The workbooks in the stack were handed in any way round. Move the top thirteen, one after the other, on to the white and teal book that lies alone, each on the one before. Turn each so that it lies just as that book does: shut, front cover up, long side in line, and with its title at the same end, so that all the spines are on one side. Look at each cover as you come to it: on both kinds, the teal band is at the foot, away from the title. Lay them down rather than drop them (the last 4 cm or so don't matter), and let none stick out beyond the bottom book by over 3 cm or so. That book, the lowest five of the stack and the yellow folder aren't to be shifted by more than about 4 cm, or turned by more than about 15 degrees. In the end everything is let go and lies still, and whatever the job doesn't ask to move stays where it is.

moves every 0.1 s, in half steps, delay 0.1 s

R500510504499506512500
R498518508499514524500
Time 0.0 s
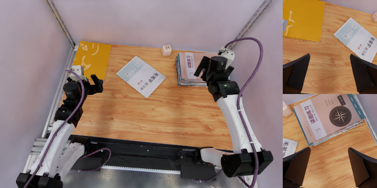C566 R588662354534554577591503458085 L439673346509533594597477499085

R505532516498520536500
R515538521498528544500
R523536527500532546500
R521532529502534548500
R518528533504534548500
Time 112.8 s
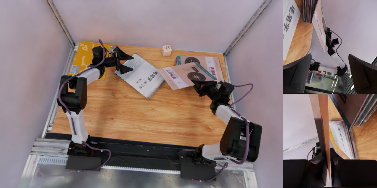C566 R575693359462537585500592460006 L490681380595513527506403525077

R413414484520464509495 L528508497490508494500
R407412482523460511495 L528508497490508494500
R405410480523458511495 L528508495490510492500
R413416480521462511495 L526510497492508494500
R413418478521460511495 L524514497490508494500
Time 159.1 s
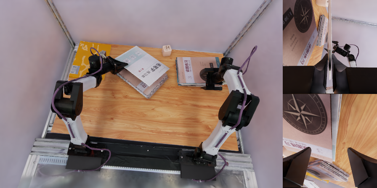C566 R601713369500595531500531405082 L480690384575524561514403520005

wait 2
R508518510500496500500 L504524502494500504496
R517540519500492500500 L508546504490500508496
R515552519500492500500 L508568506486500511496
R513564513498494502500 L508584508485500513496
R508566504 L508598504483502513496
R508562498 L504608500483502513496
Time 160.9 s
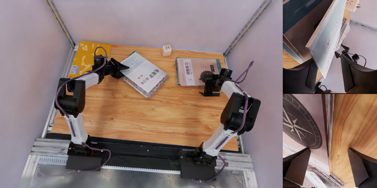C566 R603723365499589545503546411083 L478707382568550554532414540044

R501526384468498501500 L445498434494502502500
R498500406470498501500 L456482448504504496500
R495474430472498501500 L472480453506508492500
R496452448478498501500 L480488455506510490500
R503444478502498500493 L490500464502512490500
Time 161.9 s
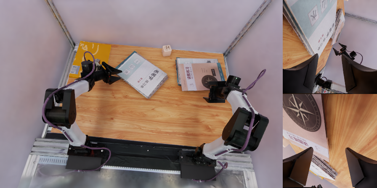C566 R603716352499585552502552415072 L470697370573540555526409532049

R509500564566498501493 L526512505489516488505
R511488572570500501500 L528512509489516488500
R513486573570500501493 L530512509487516489505
R509492572568500503500 L534514506487518489500
R506498550564498503460 L538514506487518487506
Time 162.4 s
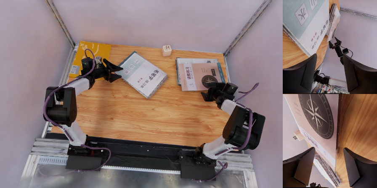C566 R603717362499562578502578438062 L473692373579535551522407529056

R507494530564498501460 L538516504487518487500
R507480514556498499460 L538516504485518487505
R508464508550498498474 L536514506487518489500
R506456506536498496480 L536512508487518489505
R506472496520500499485 L536512506487518489500
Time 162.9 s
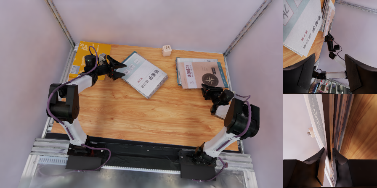C566 R604716366498538592502592462014 L478689374584529546518406528062

R504486490504502502489 L536516506487518489505
R499484486496502502491 L536518506485516489500
R500468492494500502492 L536518508487516489505
R500460496490500502493 L534516508487516489500
R473470489488488507495 L534516508487518489506
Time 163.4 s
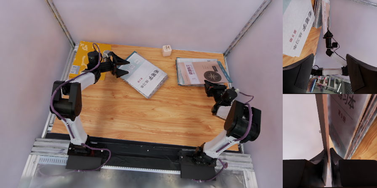C566 R604706367498530595502595470006 L484684376589522539512404526069

R447468486489476513495 L532516509488518491500
R443474487493474512495 L526522507488514493500
R429468485497468512495 L526526505486514495500
R413460484501464512495 L524528505486512495500
R401454484503460514495 L526528509486512495500
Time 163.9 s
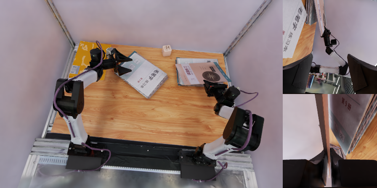C566 R598701364489536593500593464006 L488680377593517534509403525073

R395444481505456514495 L526528509488512493506
R397438481509456514495 L526528509488514493506
R405434482511460512495 L526528509488514495500
R405428484513460511495 L524528509488514495500
R405424486513458511495 L524526507488512495500
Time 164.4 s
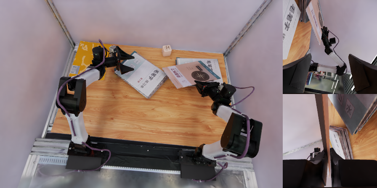C566 R580696360467536587501593462006 L491678378595512529505403524078

R409422488515460511495 L522530507488512495500
R409418488515458511495 L522532507488512495500
R407418484515458513495 L520534509488514495500
R409420484515460513495 L520534509488512495500
R407420482515458513495 L518534507488512495500
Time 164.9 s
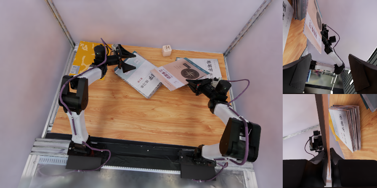C566 R565687357447532579502593464006 L494675379597507524502403523078

R411422480515460513495 L516536507488512495500
R419424480517462511495 L516536507488512497500
R433432483516466509495 L514538509488510497500
R443438485514468509495 L514540507488510499500
R454442490514470509495 L514542507488508499500
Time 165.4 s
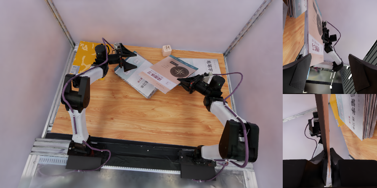C566 R552681355433527569503594466006 L495674379598504520499403523078

R458448490512472509495 L514544509488508499500
R462456492512474507495 L512544509486508501500
R466466494508476508495 L513546511486506501500
R472472495508480506495 L510546510486506501500
R474476497506480506495 L510548510486504501500
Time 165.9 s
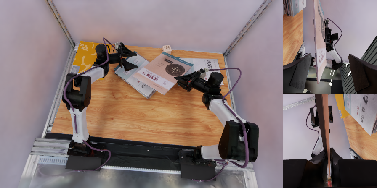C566 R546674353424522562503596471006 L496673379599501517497403522078

R474480497506480506495 L513550511486506501500
R472478499506480506495 L513550511486506501500
R476480499506482506495 L510546510488504503500
R482482499506486506495 L508536506490502502500
R486484499506488504495 L506528506492502502500
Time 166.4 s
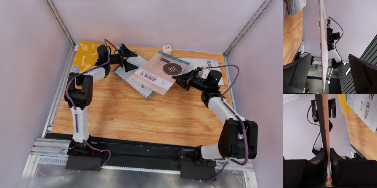C566 R543673353421520558504596471006 L496676380599501515497403525078

R488486501506490504495 L506528506492502502500
R490486500506490504495 L504528506492502502500
R490486500506490504495 L504526504492500502500
R490488502506490504495 L500518502494500502500
R494488500508494502495 L500506500
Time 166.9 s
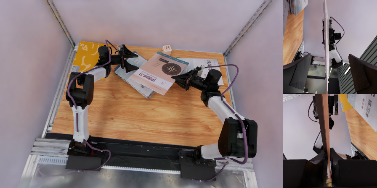C566 R542673353419519555503596471006 L497679380599502514498404529078

R496488500506496500495
R500492500
R500496502
hold
hold
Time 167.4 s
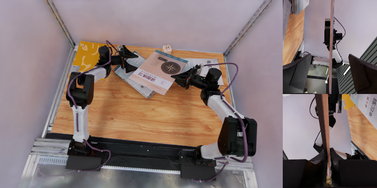C566 R541671353418517554503596473006 L497680380599503514498404529078

hold
hold
hold
hold
hold
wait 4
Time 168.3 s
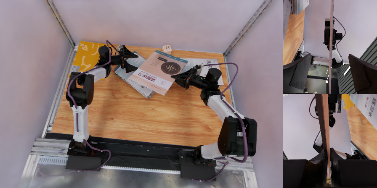C566 R541671353418518554503596473006 L497680380599503514499404529078

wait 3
L525492485500500498500
L551488470500498496500
L549488470
L556484461
L554476464
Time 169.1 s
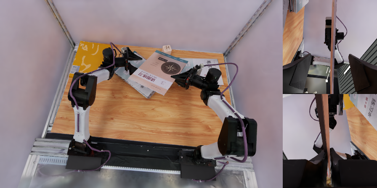C566 R542672353418518554503596473006 L505681375599502511499404529078

L543472470502494496487
L533474478502494496487
L518480489502494498460
L504488498500494498460
L496492500498494498460
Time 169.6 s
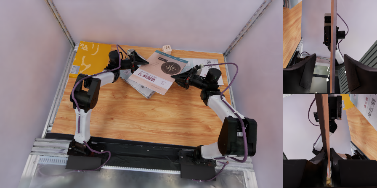C566 R542672353418518554503596473006 L512678371599501512498404528046

L494492498498494498466
L494492498498496498475
L494492498498496500490
R500496500 L496496498500496500495
R500496500 L496496500500498500495
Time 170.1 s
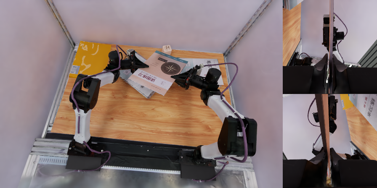C566 R541672353418519554504596473006 L512678372599501514497404528005

L496496500500498500495
R506496500502502502520 L498496502
R508496498502502500520
R533492480502502500538
R556494463498502500522 L500496500
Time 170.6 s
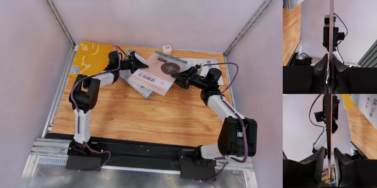C566 R541670353417516554503597476030 L512678371599502514497404529005

R560502459494500500515 L500494500
R570514449488498501516 L496498508504486504495
R567524441484494503515 L493506516506474508495
R552530448482494503511 L493508514506474508495
R539546476472504501500 L489504515508466510495
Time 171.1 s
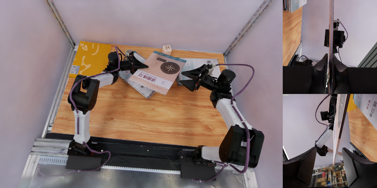C566 R553664349420514558504598482059 L511679372598504520497404529005

R524562505460514498500 L483502515509460512495
R530576535452524496506 L476508511509454514495
R543580558450532492506 L476504511511452516495
R538576554458528492500 L485502513511464512495
R546586554456530490500 L487504513511464512495
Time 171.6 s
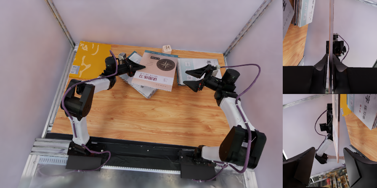C566 R559668354427525563505595468065 L506681373588512546499404527005

R550592552453530488500 L487506513511464512495
R548584548458528490500 L486508509508468510495
R556592546455530488507 L484502507511466512495
R562602539453530486507 L482496509513462511495
R557592531457526488505 L482494509512466509495
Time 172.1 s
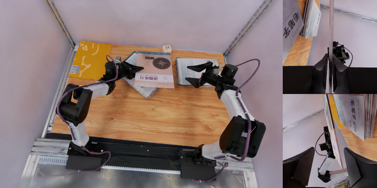C566 R566676364439540569505588453071 L502685373576519563502403526005

R561600529455526486500 L482494509512464509495
R565606523453528486500 L479494513514462509495
R557596515457524488500 L480494511512466507495
R564602509455526486506 L480490511514464509495
R568608503451526482506 L478486511516460509495
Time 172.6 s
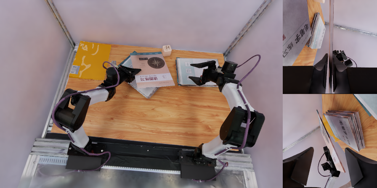C566 R575685371453555569504580440073 L498688372560524577506403526005

R558594499457522486505 L482484511514466507495
R566602493453522482500 L478486509514464509495
R569610483449524482500 L475486513516460509495
R559596481455520484500 L476486511514466507495
R563600473453520484507 L476486509514464507495
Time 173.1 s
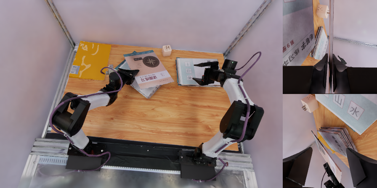C566 R585695375469570565504569428077 L495690371541526588510404525005

R561598465453520484507 L476480511516464507495
R561592465453518484505 L478480509516464505495
R558590461453518484500 L480480509516466505495
R550584456453516486500 L482478509514466505495
R542578454455514488500 L482476511514468503495
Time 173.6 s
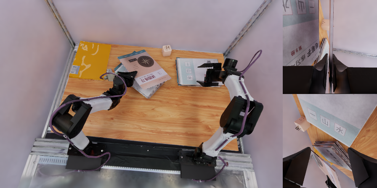C566 R593702375483581556503558418083 L492692371522527594513404524005

R538572452458514490500 L484476509514472503495
R530566455464510494500 L488476511512480499495
R526564455462510492500 L492478508512480501495
R526560457462510492500 L498480506512478501495
R528560461459512488500 L502482504512476503495
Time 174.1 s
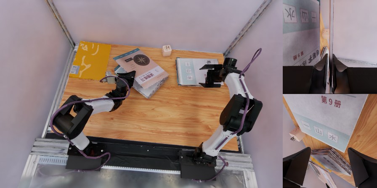C566 R598705374491587549502550413083 L490691371509525596515404523005

R522558459462510492500 L504482506512480501495
R516558459462508492500 L504484510510480502495
R512558459462508494500 L507486514510480502495
R508554460466508496500 L509486514510484500495
R502552460470506497500 L511488516508490500495
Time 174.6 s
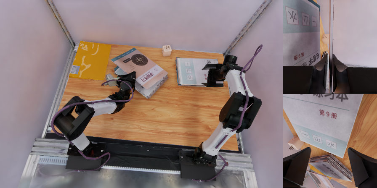C566 R602706375500590543501543410083 L490690369500522598516404522005

R498552456472504501500 L509492518508492498495
R496550458474504503500 L509492518506494498495
R496548460474502503500 L511492518506496498495
R496548460474502503500 L513490513506498496495
R496544462476502503500 L508488508506498496495
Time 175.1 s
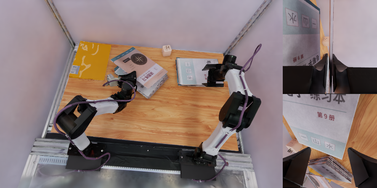C566 R602709373501592539501539408083 L490691371497521598517404521005

R497532470482502503500 L506486504506500496495
R497516480490502502500 L504488502
R500504490 L502494502
R500502496
hold
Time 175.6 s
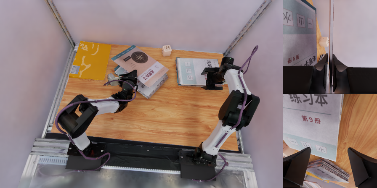C566 R602712369500595532500532405083 L491688371497518598514403519005

hold
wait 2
R506526500500496500500 L500528510494502504495
R514552499 L501554522488502509495
R512562501 L503572522486502511495
R508562506502494500500 L503578514486502511495
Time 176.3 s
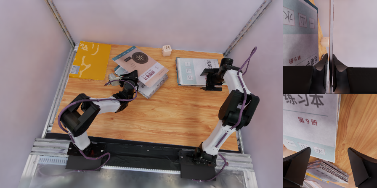C566 R601718368499596530500530404083 L493694373497521598517404521005

R510548510506494500500 L494572504488502509495
R511534514508496498500 L490560498490502506495
R510534510508496498496 L490548498486500509514
R510540502506496500500 L486556495479500517513
R509556482502496500488 L486562495471500523526
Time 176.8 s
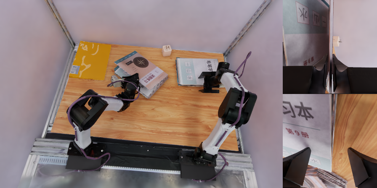C566 R602723370499594533501533406080 L493702374497525597520405525017

R508574462498498500491 L486568493465500528515
R507572434492498498493 L481562487463500530522
R508570408484498497500 L475556481461500532513
R509566385476500497500 L458554460465500528509
R508566364470500499500 L443546444473500521500
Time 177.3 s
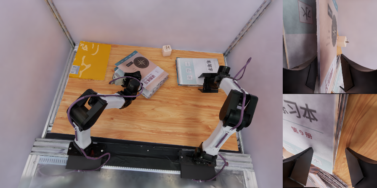C566 R602724370499588547502547412072 L494706374494535593529411536043

R507558354466498500500 L429528427479500515500
R503552354464498500500 L418518414483500513500
R500526376464496500500 L427504425490500506500
R500500400464496500500 L439494439496500502500
R498474420468496499500 L448494448500500500500
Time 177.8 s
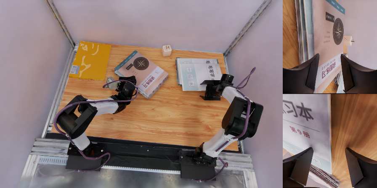C566 R603724357499590544501544410072 L485702364494536593530412536043

R499450436474496499500 L452498452500500498500
R504438458496498498500 L464510460
R509426482522498497500 L477518469494504500500
R516434501546498496500 L491526476490504502500
R512454509556496497500 L497536474486506503500
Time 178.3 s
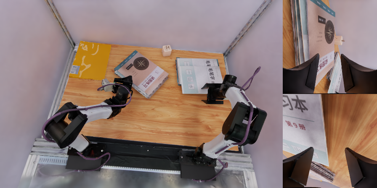C566 R603718347500592539500539408071 L483695361497530595525408530043

R511470524564494499495 L505536472486508503507
R512472538568494497495 L513530471486508501507
R514462547574494497495 L525524469486508501507
R518448555580494494500 L537518468488510501500
R521436559582494492500 L541512470488510501500
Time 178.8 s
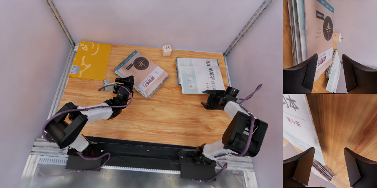C566 R603722345498579561497561421066 L487694360501530595522407529051

R521432559584494492500 L539512474488508501500
R519430557584494492500 L537516474486506503505
R516434553582494492500 L537520474486506505505
R512456551564494493500 L537526474486506507507
R510466554550494492500 L535530474484504507500
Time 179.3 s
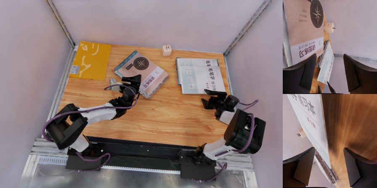C566 R605721350499554584496584446066 L499687357510527596517405525057

R509462564538494490500 L533536476484504509505
R505462570530494491500 L533536476484504509500
R506458580524494491500 L531536479484504509500
R504462590520494491500 L533536478484504511500
R505464574520496491460 L533534478486504511505
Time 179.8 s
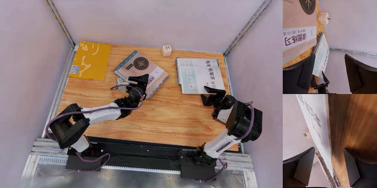C566 R606721360498546589497589454065 L509683355516526595513404524061

R507472556520498493460 L535534478486504511505
R507474528522500493460 L535536478486504511506
R509464520530500493472 L535536480486504511500
R507454516528498493475 L535536480486506511505
R502472502516500497482 L533536480486506511500
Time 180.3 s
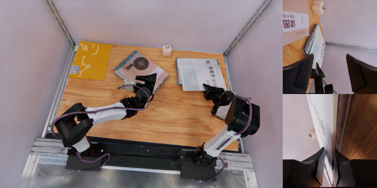C566 R607715367499532595501595468011 L520678353522524595510403523069

R496490492498498502490 L535536480486506511500
R493490488490498502494 L537536478486506511500
R494476492486498503495 L539536478486506511505
R492458500488498503495 L539538480488506511505
R484454499490508502495 L537536482488506511506
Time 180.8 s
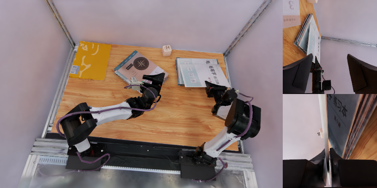C566 R607709367499531595501595469005 L530674351527522594506403522075

R476452497494520500495 L537538482489506513500
R456446490498524498496 L533536482489506513500
R439440483502524500496 L529538483489506513500
R449444484506520498496 L519544485489504513500
R451432488510518496496 L515548487489504515500
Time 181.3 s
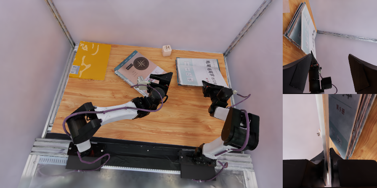C566 R597705364508539592498592461005 L538670349532520593502402520077

R452422490514518493496 L517548487489506515500
R458418494516518493496 L515546487489506513500
R452406494520516493496 L515546487489506513500
R454398498524518493496 L517546485489508513500
R460402498524520495496 L517548485489508513500
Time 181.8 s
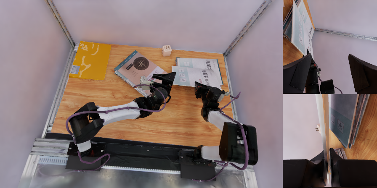C566 R585700360515542590498591458005 L542669349533519592500402520077

R454396498528516495496 L517548485489510513500
R456394498528516497496 L515548485490510510500
R458394500528516497496 L513546487490510510500
R472400505528514499496 L511544487490508510500
R478398511530514501496 L509542488490508510500
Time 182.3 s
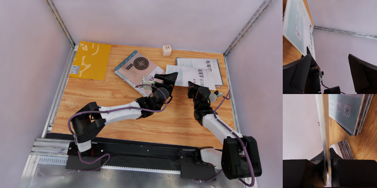C566 R573694356519540590501591459005 L544669348536519592500402520077

R485396517532514503496 L509540488490508508500
R479390519534512502496 L509542488490508508500
R475382521536508504496 L509542488490508508500
R479380523536508506496 L508544490490508510500
R491386524534508506496 L506544490490506510500
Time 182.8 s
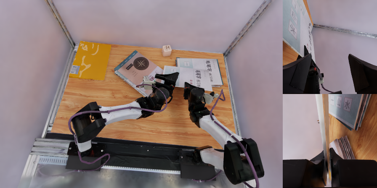C566 R568692354523539589503591459005 L545668348538518591499402520077

R493392524534508508496 L506542490492506510500
R491396522532506509496 L506544490492506510500
R485396521534504508496 L504542492492506510500
R481392521534504508496 L502536492492504508500
R483390521534504508496 L498528494494502508500
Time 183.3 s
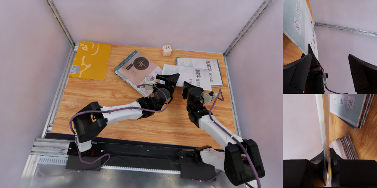C566 R567690354524538589503592460005 L546671347539520590500402522077

R489392523534504508496 L496522496496500506500
R495396522534504508496 L496518498498500506500
R499400522532506509496 L496514498
R497402522532504509496 L496514498
R497402522532504509496 L496510500
